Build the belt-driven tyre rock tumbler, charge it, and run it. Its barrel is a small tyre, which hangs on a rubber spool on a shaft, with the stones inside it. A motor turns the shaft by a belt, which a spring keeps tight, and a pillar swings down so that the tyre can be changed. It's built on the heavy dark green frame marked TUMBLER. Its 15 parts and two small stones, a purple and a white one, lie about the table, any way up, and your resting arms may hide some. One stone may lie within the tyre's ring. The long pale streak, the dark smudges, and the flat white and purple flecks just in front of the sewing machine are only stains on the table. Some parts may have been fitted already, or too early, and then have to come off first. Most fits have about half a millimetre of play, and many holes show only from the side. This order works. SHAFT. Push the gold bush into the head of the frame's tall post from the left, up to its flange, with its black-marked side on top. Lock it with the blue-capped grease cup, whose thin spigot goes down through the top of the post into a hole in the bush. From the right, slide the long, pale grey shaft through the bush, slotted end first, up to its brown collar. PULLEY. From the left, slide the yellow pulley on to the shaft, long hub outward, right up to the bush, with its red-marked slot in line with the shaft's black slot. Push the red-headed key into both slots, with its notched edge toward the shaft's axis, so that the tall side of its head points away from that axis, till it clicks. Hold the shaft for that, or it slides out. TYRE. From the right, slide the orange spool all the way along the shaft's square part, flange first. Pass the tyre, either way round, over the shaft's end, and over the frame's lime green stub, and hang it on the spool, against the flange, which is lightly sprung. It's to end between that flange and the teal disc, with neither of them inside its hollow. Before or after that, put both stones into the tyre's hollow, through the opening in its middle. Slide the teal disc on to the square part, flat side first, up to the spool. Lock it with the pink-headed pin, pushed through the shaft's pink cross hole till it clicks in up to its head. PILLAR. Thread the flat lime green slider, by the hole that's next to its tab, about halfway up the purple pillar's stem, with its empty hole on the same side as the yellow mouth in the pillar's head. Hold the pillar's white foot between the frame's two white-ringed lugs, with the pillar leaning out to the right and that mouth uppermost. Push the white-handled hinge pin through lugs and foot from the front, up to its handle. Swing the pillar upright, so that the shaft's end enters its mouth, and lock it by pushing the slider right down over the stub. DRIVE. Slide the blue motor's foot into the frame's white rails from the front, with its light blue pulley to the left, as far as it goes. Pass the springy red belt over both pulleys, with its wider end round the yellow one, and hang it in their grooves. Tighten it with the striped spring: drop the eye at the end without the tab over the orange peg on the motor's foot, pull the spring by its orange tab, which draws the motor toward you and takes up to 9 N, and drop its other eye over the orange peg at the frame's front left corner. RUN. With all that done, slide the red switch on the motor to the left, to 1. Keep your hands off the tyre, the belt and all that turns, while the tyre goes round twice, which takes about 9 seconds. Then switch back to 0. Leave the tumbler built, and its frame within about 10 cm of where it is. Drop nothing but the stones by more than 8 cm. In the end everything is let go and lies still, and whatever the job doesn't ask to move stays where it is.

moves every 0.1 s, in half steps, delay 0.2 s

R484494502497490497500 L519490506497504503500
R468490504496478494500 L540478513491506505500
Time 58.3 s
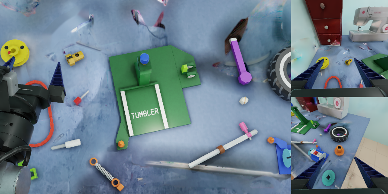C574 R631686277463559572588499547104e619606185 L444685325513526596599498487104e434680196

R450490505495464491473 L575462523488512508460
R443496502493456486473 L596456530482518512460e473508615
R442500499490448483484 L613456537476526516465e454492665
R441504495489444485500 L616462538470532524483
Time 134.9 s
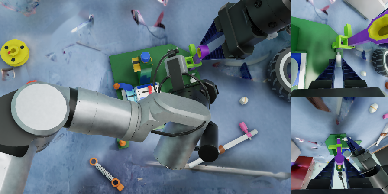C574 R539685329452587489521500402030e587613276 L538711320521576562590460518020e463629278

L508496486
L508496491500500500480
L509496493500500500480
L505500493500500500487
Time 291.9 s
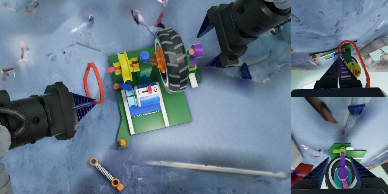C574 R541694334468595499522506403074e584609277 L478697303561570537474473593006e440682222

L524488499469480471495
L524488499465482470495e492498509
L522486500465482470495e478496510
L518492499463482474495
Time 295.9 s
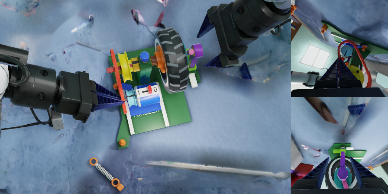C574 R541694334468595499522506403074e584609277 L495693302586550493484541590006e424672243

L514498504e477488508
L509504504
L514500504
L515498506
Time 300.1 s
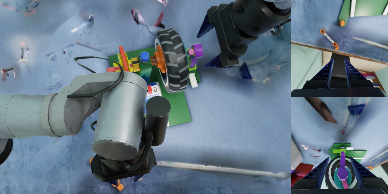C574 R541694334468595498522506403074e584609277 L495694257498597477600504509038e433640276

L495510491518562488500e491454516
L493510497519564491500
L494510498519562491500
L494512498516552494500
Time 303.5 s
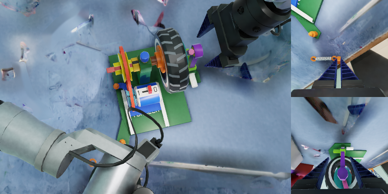C574 R541694334468595498522506403074e584609277 L492705255503600500570498428012e431630279

L485466572497552503490
L486478583496554500490
L487484586497554497490
L489490593501552494490
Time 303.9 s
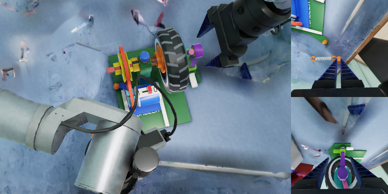C574 R541694334468595498522506403074e584609277 L489698268500600497537497407012e428622279

L491494598501550494490
L492504590503542493490
L493512577506532492490
L494520554504522495490
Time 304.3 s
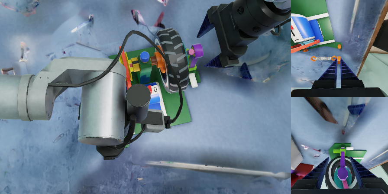C574 R541694334468595498522506403074e584609277 L487697286504600496499496400012e424620279

L495522537503512497490
L497514516501506498490
L498504504
hold
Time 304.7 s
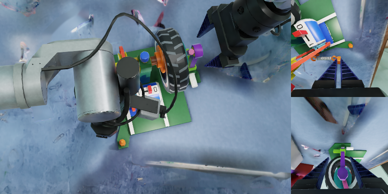C574 R541694334468595498522506403074e584609277 L486701294506600498487499401012e423621278

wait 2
L500506500502500496490
L500512500503500493490
L498512499
L498510499
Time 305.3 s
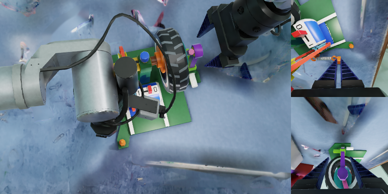C574 R541694334468595498522506403074e584609277 L487702294509600499487500401012e422622278

L498510499
L498510499
L500514500
L500518500
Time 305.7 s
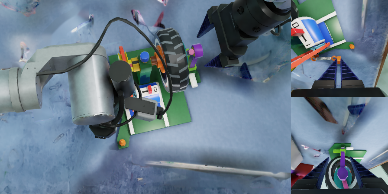C574 R541694334468595498522506403074e584609277 L486704294509600500487501401012e421623277

L500518500
L500514500
L500508500
hold
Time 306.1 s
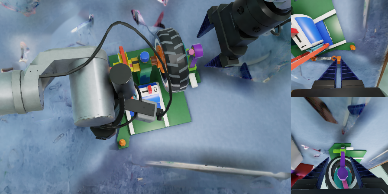C574 R541694334468595498522506403074e584609277 L486707294510600500487501401012e421624277

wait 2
L508498492498492499490
L515496485496482498490
L520494478494480499490
L521494476492482499490
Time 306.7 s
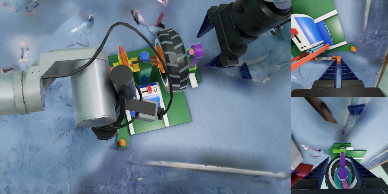C574 R541694334468595498522506403074e584609277 L488707293510600500494500400012e422625277

L518490477490486498490
L513488479487490499490
L510486482485494500490
L509486484485496500490
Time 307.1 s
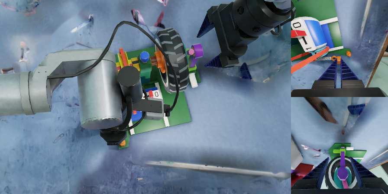C574 R541694334468595498522506403074e584609277 L491705289511599494504494400012e424626278

L507484483485498500490
L507484483483498499490
L508488482487498499490
L507492479494498499490
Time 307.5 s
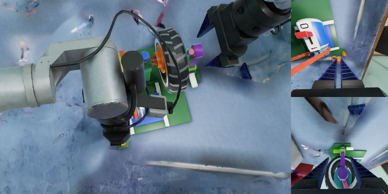C574 R541694334468595498522506403074e584609277 L492703286511598483506482402012e426626278

L506494470498498499490
L508496466503498499490
L506498466504498500490
L504498465504500500490e495512496
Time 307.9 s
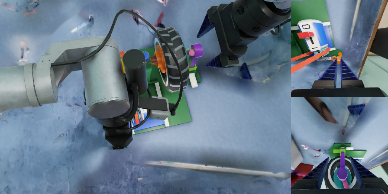C574 R541694334468595498522506403074e584609277 L494702283512598483509482402012e426626278

L504500465503500499490e497514497
L507498464502498501490
L505498472
L501498483
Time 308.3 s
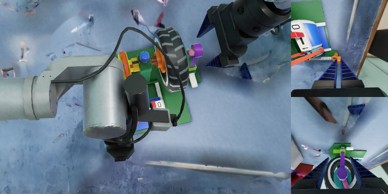C574 R541694334468595498522506403074e584609277 L495702278512598488512486402012e425627278

L500498489
L500498489
L500498489
L500498489
L500498489
L500498489
L500498489
L500498489
L502498490
L502498490
L500498489
L500500489500502500490
L500502489502502501490
L500504489504502502490
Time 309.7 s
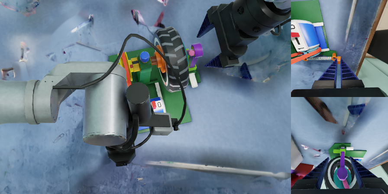C574 R541694334468595498522506403074e584609277 L495702277512599489512487401012e425627278

L500504489
L501504487502502501490
L501504487504502502490
L501506487504502502490
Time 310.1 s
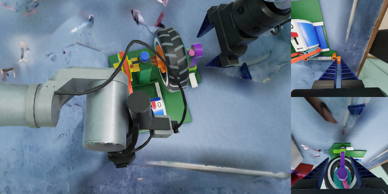C574 R541694334468595498522506403074e584609277 L494703277511599492512491401012e425627278

L500506489504502502490
L501510487504502502490
L501512487
L501512487502502501490
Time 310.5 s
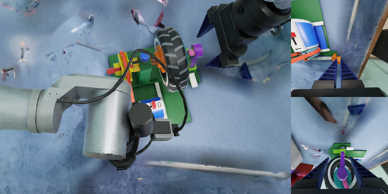C574 R541694334468595498522506403074e584609277 L494705277510599497512496401012e426628278

L502514486502500501490
L502510486
L501504483
L501504483
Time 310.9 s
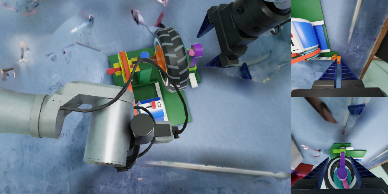C574 R541694334468595498522506403074e584608277 L494707278509600500512499401012e426629278

L501504483
L501504483
L501504483
L501504483
L501504483
L501504483
L501504483
L501504483
L501504483
L501504483
R504480506505492498500 L501504487
R507458514510484498500 L501504492
R512430527517472496500 L500504496
R517416537521464496500 L500504500
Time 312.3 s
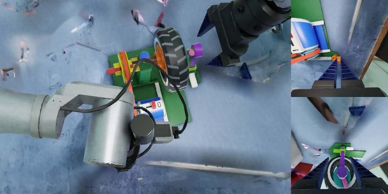C574 R541690335469595499528509404074e584607277 L494707278509600500512499401012e427629278

R515414541523464497500 L500504500498500499514
R514422539523464497500 L498502499500500500508
R511442531519472497500 L498478499500500500505
R508458523514482497500 L495452502
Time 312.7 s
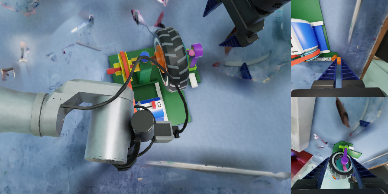C574 R545674342471596506554521418074e581602277 L495707277510599498511497401020e427628278

R504480510507492499500 L509430519504498500500
R502492505 L521422533508496501500
L546418561514490504513
L563418581519486506513
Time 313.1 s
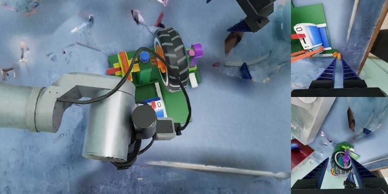C574 R545669345471595510560526424074e579599277 L496696280509600500512499401020e430622280

L569440584520484504508
L566462576518486503500
L542494555513490505500
L524514536507494503500
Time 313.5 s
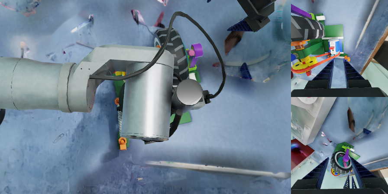C574 R546669345471595510560526424074e579599277 L509684295505599513522512403032e443615282

L506514516e513492499
L502502505e503488499
L498496504
hold
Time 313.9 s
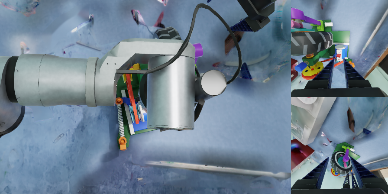C574 R546669345471595510560526424074e579599277 L512686300503599516524515404032e449614282

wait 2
L498514504
L499532506
L498540506
L499536502499500502500
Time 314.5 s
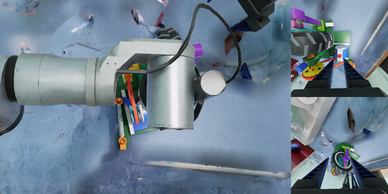C574 R546669345471595510560526424074e579599277 L512689301503598517524516404032e449614282

L499520502499500502494
L500506500499500502494
L502500501500500500488
L503500499500500500488
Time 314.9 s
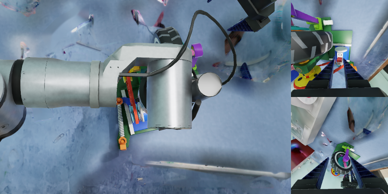C574 R546669345471595510560526424074e579599277 L512693301502599517525516404027e450617282

L503500499500500500488
L501500503502500501492
L501500503502500501493
L501500503500500500494
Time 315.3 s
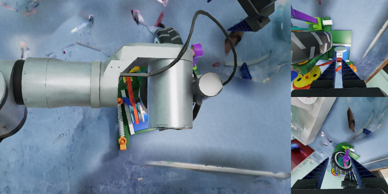C574 R546669345471595510560526424074e579599277 L512693301502599516524515404018e450617282

L501500503501500498494
L491500501501500498504
L483500499
L474500495
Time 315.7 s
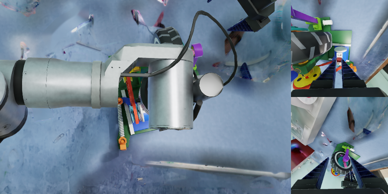C574 R546669345471595510560526424074e579599277 L512693301503599516524515404018e449617282

L467500495
L479500498499498502514
L489500500499498502513
L496500498499500502509
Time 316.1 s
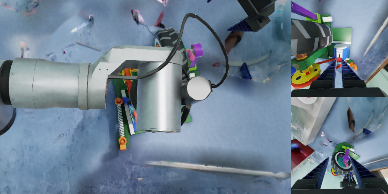C574 R546669345471595510560526424074e579599277 L508693300503599517524516404021e445617282

hold
hold
L500502496
L500502496
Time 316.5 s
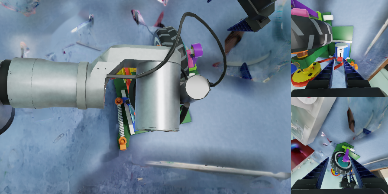C574 R546669345471595510560526424074e579599277 L508693301502599517525516404030e445617282

hold
hold
hold
hold
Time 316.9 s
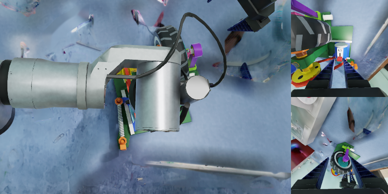C574 R546669345471595510560526424074e579599277 L507693300502599517524516404030e445617282

hold
hold
hold
hold
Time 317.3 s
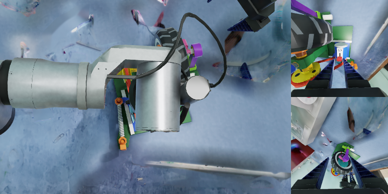C574 R546669345471595510560526424074e579599277 L508693300502599517524516404030e445617282

hold
hold
hold
hold
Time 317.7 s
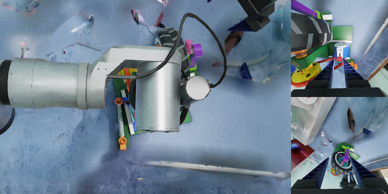C574 R546669345471595510560526424074e579599277 L508693300502599516524516404030e445617282

hold
hold
hold
hold
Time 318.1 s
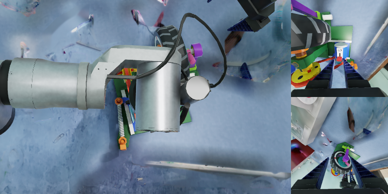C574 R546669345471595510560526424074e579599277 L508693300502599516524516404030e445617282

hold
hold
hold
hold
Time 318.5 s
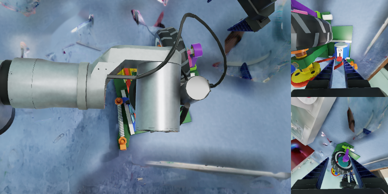C574 R546669345471595510560526424074e579599277 L508693300502599516524516404030e445617282

hold
hold
hold
hold
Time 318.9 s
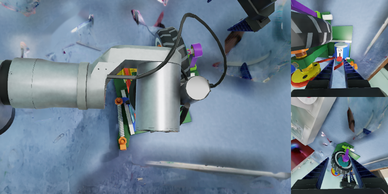C574 R546669345471595510560526424074e579599277 L508693300502599516524516404030e445617282

hold
hold
hold
hold
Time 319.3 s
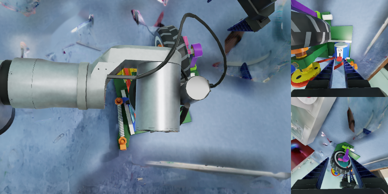C574 R546669345471595510560526424074e579599277 L507693300502599516524515404030e445617282

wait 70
L500500500500500500494
L500500500500500500494
L500498500500500500488
L500500500500500500488
L500500500500500500489
L499498502502500501493
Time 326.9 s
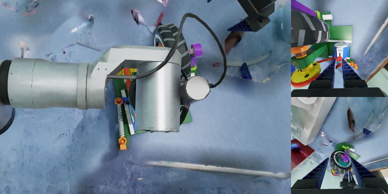C574 R546669345471595510560526424074e579599277 L508693300502599516524515404018e445617282

L499498502502500501494
L499498502500500500494
L507500505500500500504
L515500506
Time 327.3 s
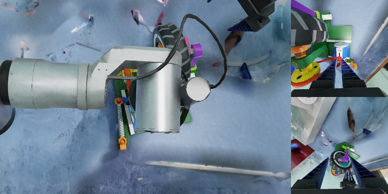C574 R546669345471595510560526424074e579599277 L508693300502599516524515404018e446617282

L518498508
L518498508
L518500508
L518500508
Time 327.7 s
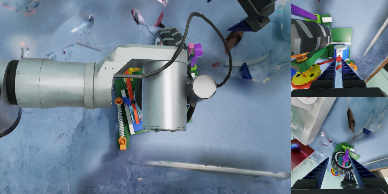C574 R546669345471595510560526424074e579599277 L511693300502599516524515404018e448617282

L515498506501498498515
L515498506502500496515
L504498502501500498510
hold
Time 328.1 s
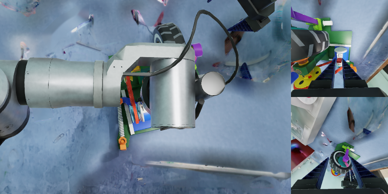C574 R546669345471595510560526424074e579599277 L513693301502599516524515404030e451617282

hold
hold
hold
hold
